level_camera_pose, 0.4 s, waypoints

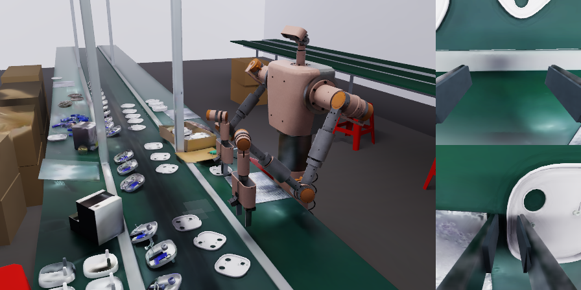R 33 826 1863, 0 100 0, -35 0 94, 19. L 95 766 1316, 2 100 0, -33 1 94, 78. Camera 843, 0 34 94, 100 0 0
R508707716500600500465500594019 L524691579502600500467501594078

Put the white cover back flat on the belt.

R508707716500600500465500594000 L524692579502600500467501594078
